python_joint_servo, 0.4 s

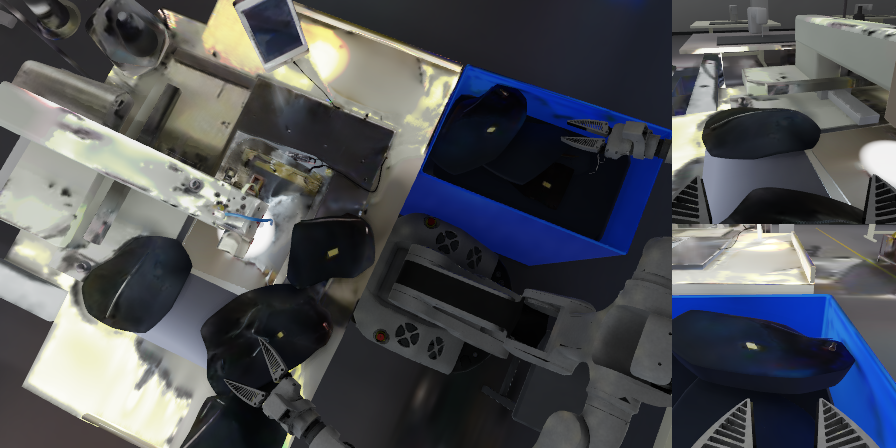R joints -155 -7 64 -111 41 -3 53, 174 -595 30, 89 1 -46, 1 -100 1, 47. L joints 56 60 6 -89 -55 44 -16, 762 416 210, 90 -23 -37, -25 -97 1, 119. Camera 617 174 1462, 7 -14 -99, -91 -42 0
right.servo_j([-2.697, -0.129, 1.114, -1.936, 0.709, -0.048, 0.918])
right.gripper.move(0.047)
left.servo_j([0.982, 1.050, 0.101, -1.549, -0.959, 0.763, -0.273])
left.gripper.move(0.119)

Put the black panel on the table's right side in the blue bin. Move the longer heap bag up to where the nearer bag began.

right.servo_j([-2.688, -0.116, 1.145, -1.968, 0.710, -0.093, 0.922])
right.gripper.move(0.048)
left.gripper.move(0.120)
